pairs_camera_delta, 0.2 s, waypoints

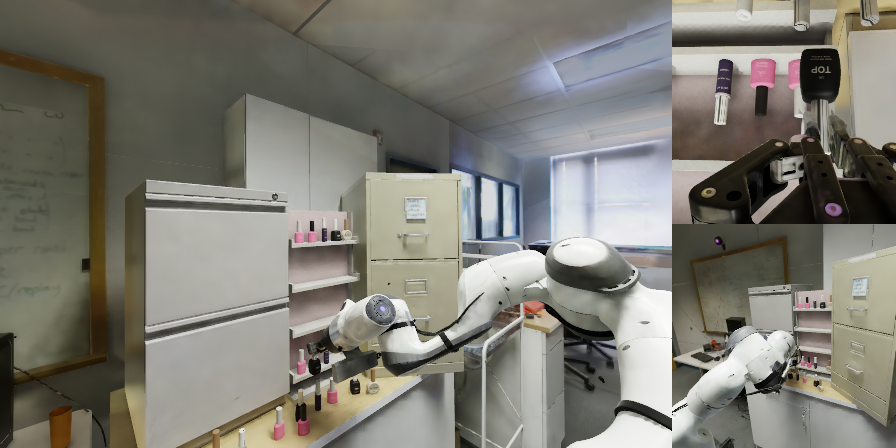R -64 393 830, -47 58 67, -82 0 -57, 15. Camera 573, -1 -100 1

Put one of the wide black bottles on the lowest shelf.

position x=+54 y=+4 z=+68 rotation rx=+0.1 ry=-0.1 rz=+0.0 grip=-15
